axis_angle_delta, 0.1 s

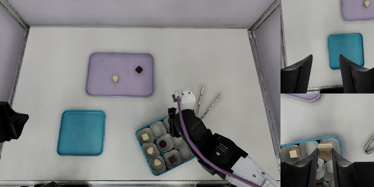R 263 -111 117, 66 22 -72, 25 -97 -7, 25. L 243 352 276, 75 -7 -66, -9 -100 1, 50. Camera 145 11 760, 32 0 -95, 0 -100 0

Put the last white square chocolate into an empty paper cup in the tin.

right position: -0.7 -0.1 -0.2; rotation: 0.54 -0.42 0.73 3.2; gripper: 0.8
left position: 0.0 0.0 0.0; rotation: -0.35 0.93 -0.10 0.1; gripper: 5.0
